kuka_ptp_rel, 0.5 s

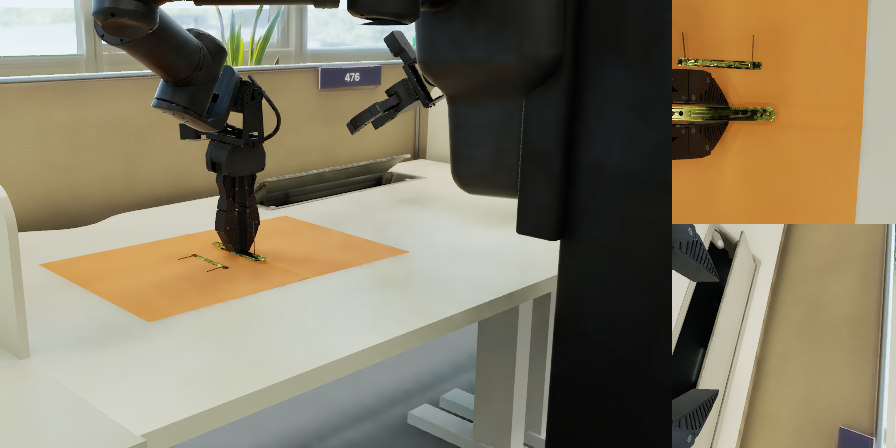R joints -13 -24 -11 -117 -10 69 29, 590 -326 141, 78 24 -58, 29 -96 -1, 108. L joints -96 50 -119 -110 157 22 61, 384 161 20, 0 0 -100, 1 -100 0, 16. Camera -667 957 389, 69 -68 -25, -70 -72 0

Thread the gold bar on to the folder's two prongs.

L: PTP_REL {A1 0.38, A2 -3.91, A3 1.18, A4 12.94, A5 4.19, A6 3.31, A7 -1.26}
L: GRIP(0.0)
